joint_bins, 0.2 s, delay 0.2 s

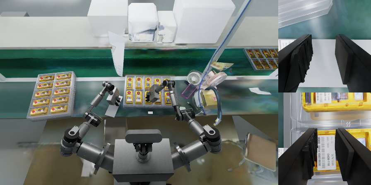R joints 161 -92 -68 -43 19 96 -71, 518 -75 84, 2 44 -90, 100 -5 0, 23. L joints 24 89 -77 -55 -40 100 67, 495 206 46, -8 -24 -97, -96 29 1, 30. Camera -180 31 1315, 53 -2 -85, -2 -100 1

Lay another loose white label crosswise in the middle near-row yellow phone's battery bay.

127 128 128 126 128 128 128 103 128 128 128 128 128 128 128 103
